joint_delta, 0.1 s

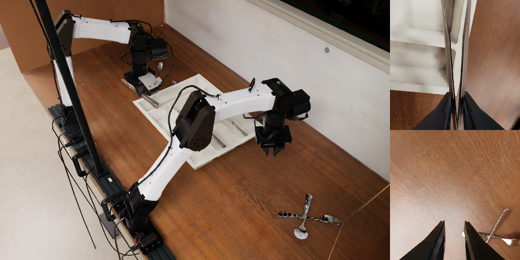R joints -11 128 124 -82 0 -65, 441 -342 136, 5 -2 -100, 80 -60 5, 20. L joints -16 94 76 -75 -1 66, 269 178 129, -8 2 -100, -99 -14 7, 13. Camera -195 -834 987, 41 59 -70, 81 -59 -1

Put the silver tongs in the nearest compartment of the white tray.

R454515530499492509501 L438528565499499448496
